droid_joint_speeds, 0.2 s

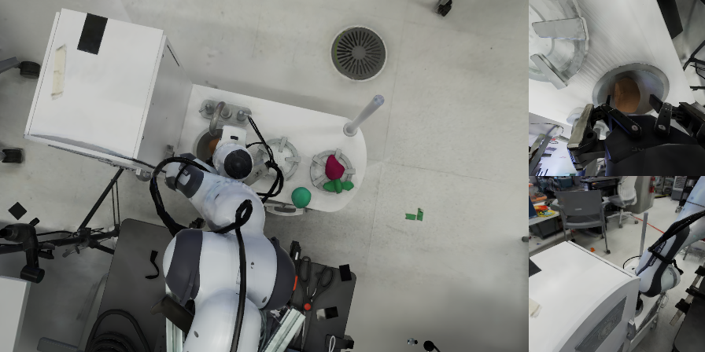R joints 0 82 15 -91 16 182 -66, 569 169 6, 14 26 -96, -78 62 5, 83. Camera 434 -4 1351, 8 2 -100, 28 -96 0

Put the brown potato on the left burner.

[-0.01, 0.09, 0.02, 0.10, -0.02, 0.02, -0.03, 0.03]
